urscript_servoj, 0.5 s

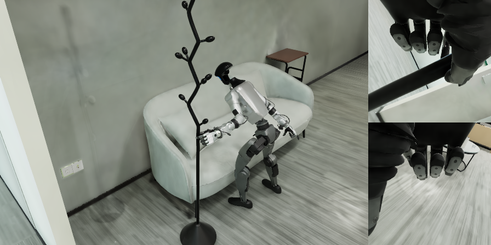R joints 5 -11 -12 88 62 3 0, -364 -214 573, 17 -2 -99, 99 3 17, 91, tips -27 -51 133, -35 -166 122, -3 -86 83, 11 -90 81, 23 -97 75. L joints 1 31 80 23 -29 3 -6, 21 575 913, 97 23 2, -23 97 -2, 16, tips 5 85 133, 6 116 135, 9 90 84, 21 93 81, 32 98 73. Camera -759 1975 1915, 46 -74 -49, -86 -51 -3
servoj([0.0873, -0.1923, -0.2150, 1.5415, 1.0766, 0.0609, 0.0010]) # right
rq_move(0) # right
set_thumb([-0.027, -0.051, 0.133]) # right
set_index([-0.035, -0.166, 0.122]) # right
set_middle([-0.003, -0.086, 0.083]) # right
set_ring([0.011, -0.090, 0.081]) # right
set_little([0.023, -0.097, 0.075]) # right
servoj([0.0143, 0.5440, 1.3962, 0.4083, -0.5058, 0.0592, -0.1046]) # left
rq_move(210) # left
set_thumb([0.005, 0.085, 0.133]) # left
set_index([0.006, 0.116, 0.135]) # left
set_middle([0.009, 0.090, 0.084]) # left
set_ring([0.021, 0.093, 0.081]) # left
set_little([0.032, 0.098, 0.073]) # left

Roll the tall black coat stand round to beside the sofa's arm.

servoj([-0.0659, 0.7293, 1.3899, 0.6349, -0.4360, 0.0286, -0.0230]) # left
rq_move(255) # left
set_index([0.006, 0.117, 0.135]) # left
